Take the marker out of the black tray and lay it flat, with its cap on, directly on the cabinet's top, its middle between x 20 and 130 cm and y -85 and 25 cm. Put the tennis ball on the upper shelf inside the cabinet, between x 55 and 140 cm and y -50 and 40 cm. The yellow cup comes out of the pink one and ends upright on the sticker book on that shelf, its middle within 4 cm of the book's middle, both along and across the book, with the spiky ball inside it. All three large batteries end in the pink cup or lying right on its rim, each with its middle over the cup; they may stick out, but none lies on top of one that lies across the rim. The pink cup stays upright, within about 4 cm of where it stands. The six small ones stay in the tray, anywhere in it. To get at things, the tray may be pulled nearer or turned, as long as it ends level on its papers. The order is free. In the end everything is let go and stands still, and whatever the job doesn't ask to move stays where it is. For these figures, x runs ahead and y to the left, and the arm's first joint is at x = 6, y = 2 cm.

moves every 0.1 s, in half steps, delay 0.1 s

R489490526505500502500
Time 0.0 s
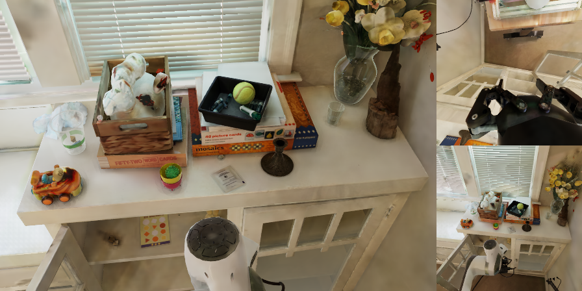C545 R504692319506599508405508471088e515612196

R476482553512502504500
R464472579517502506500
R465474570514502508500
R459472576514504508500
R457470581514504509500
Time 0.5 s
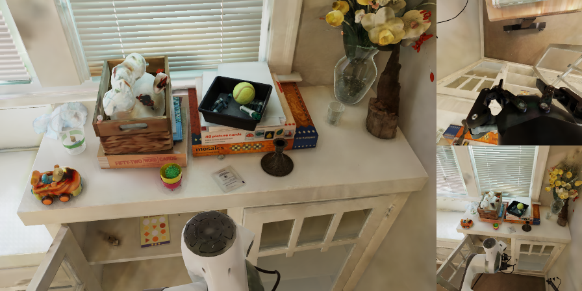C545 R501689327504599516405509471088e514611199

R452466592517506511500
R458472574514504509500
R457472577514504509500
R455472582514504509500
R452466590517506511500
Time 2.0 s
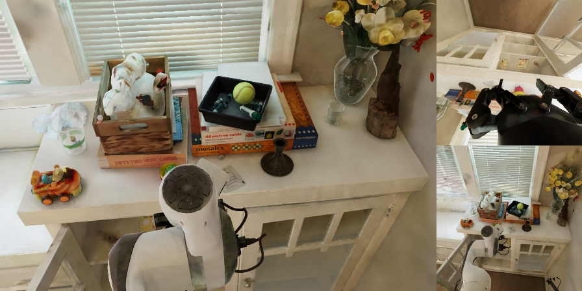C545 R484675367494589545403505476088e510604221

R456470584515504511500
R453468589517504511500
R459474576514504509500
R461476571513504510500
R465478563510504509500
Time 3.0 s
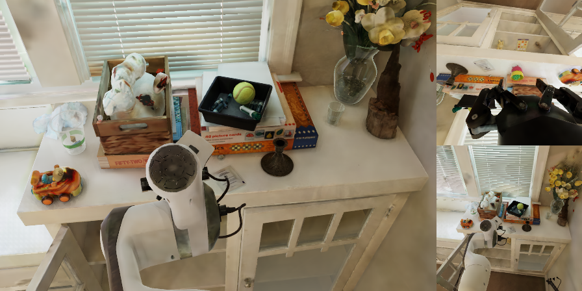C545 R474668388489580559402503478088e506604235

R479488530505502507500
R479488530505502507500
R479488530505502507500
R482490524504502505500
R484494519502502506500
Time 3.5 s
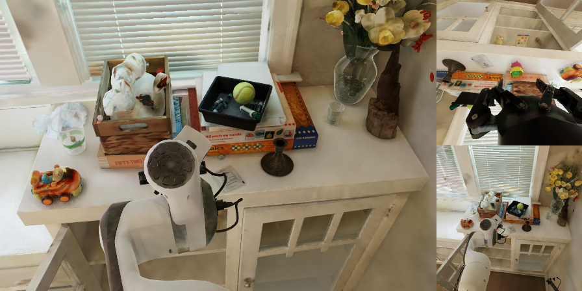C545 R473667391489579561402502479088e505604238

R486494514
R487494511
R488494509
R488494509
R490496508
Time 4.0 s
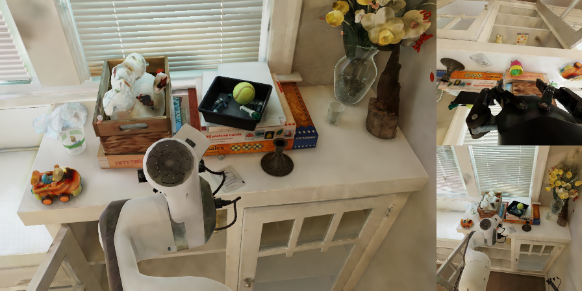C545 R472666393488578561402501479088e505604239

R494498507
R497500503
hold
hold
hold
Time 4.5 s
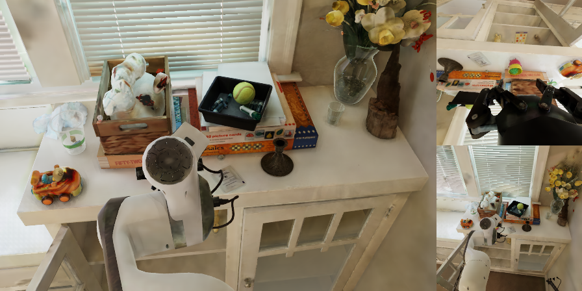C545 R471666394487578561402500480088e505604241

hold
R497520519504500500492
R493542542509500501492
R491564559512500502494
R494562552509500501500
R497562548507502502500
R502550542507502502500
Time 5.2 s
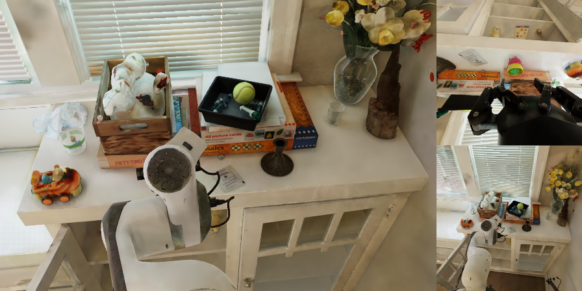C545 R469673401486574565402500479080e503606247

R503540540507502502500
R506532536506502500500
R507526534
R508518527504500499500
R509514522
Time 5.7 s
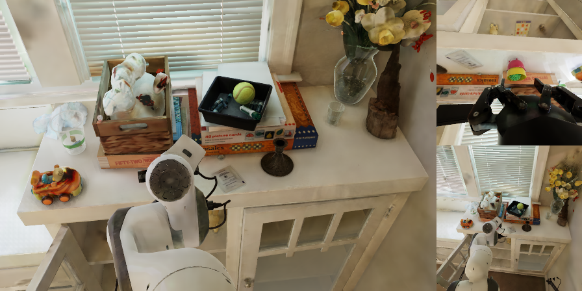C545 R467680407486572568402499480080e501608255

R508514520
R507514519
R507514519
R509516518
R508512516
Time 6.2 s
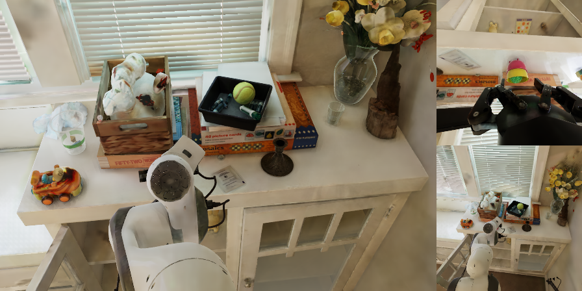C545 R467683410486571569402499480080e500609258

R509508512
R510504509
R510500505
R510500505
R510500503
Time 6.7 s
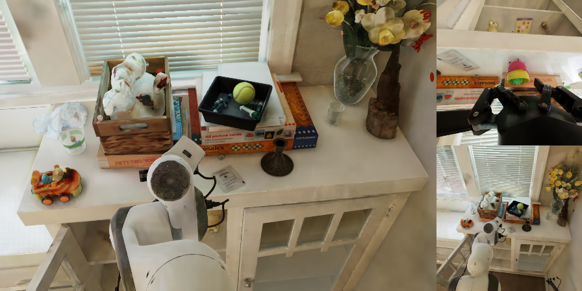C545 R467685411486571569402499480080e499610260

R510500503
R507500502
R504500500
hold
hold
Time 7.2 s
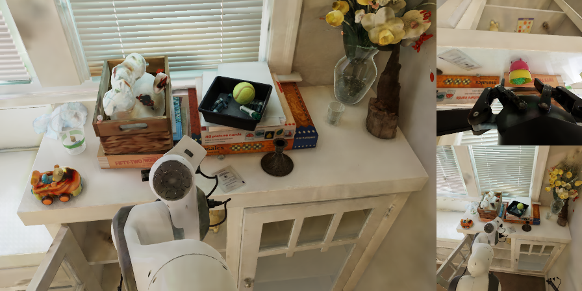C545 R468684411486571569402500480080e500610260

hold
hold
R500500500500500500460
R500500500500500500460
R500500500500500500460
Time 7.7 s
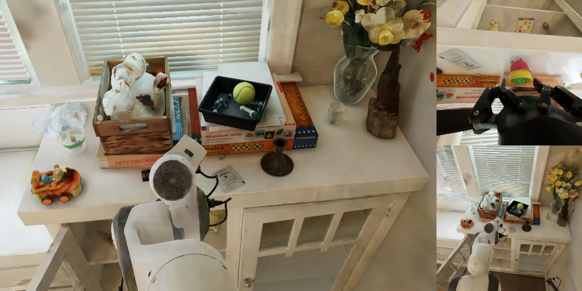C545 R468684411486571569402500480071e500610260

R498500501500500500460
R498500501500500500460
R498502501500500500460
R498502501500500500460
R498502501
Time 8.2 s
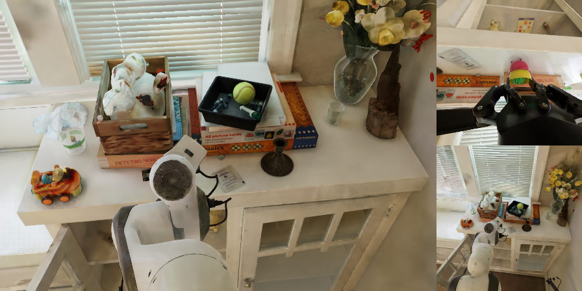C545 R468684411486571569402500480056e500610260

R500502500
R500502500
R499502498
R498490501
R498480501
R499470503
R501464502
R501450497
R501438491
R502448488
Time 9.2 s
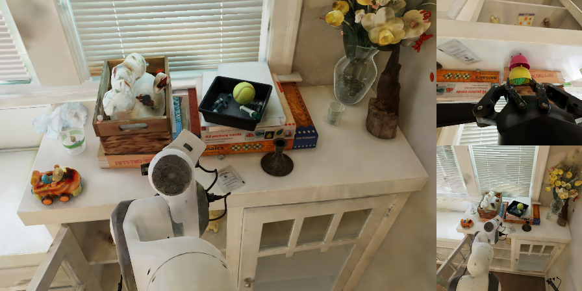C545 R468680413486570570402501480056e500610260

R504462483
R503480481
R503492481
R503496481
R503496481
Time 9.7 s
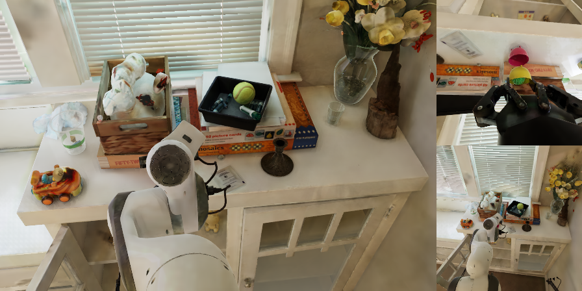C545 R467675414486570570402501480056e500609258

R504494483
R503494486
R503496490
R502500493
R500504496
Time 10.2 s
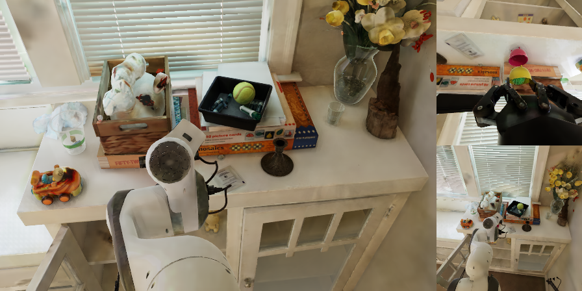C545 R468673412486571569402500480056e500608257

R501506497
R499504498
hold
hold
hold
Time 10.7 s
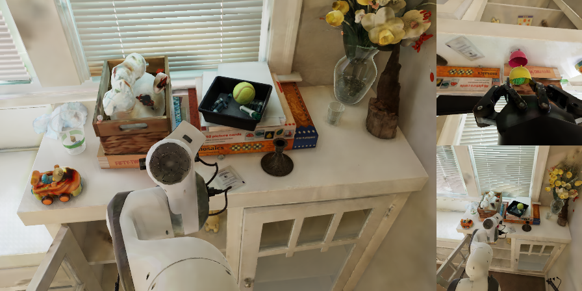C545 R468674411486572568402500480056e501608256

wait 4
R507500474
R515502445
R521502417
R520500425
R523498416500502500490
R525498411
